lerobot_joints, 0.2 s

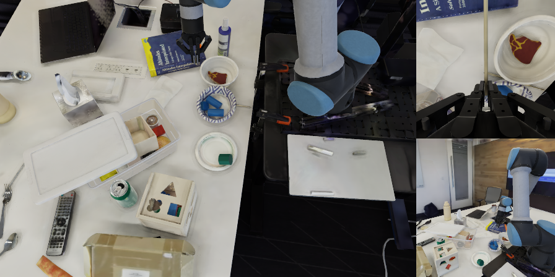R joints -222 -64 119 -128 -78 33, 448 -154 152, -7 34 -94, -97 -23 -1, 5. Camera 353 583 964, 3 -45 -89, -100 -7 0
{"j1.pos": -221.8, "j2.pos": -64.3, "j3.pos": 119.1, "j4.pos": -128.1, "j5.pos": -78.1, "j6.pos": 33.0, "grip.pos": 6}

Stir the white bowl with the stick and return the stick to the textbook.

{"j1.pos": -229.1, "j2.pos": -75.0, "j3.pos": 123.4, "j4.pos": -106.2, "j5.pos": -66.6, "j6.pos": 30.9, "grip.pos": 0}
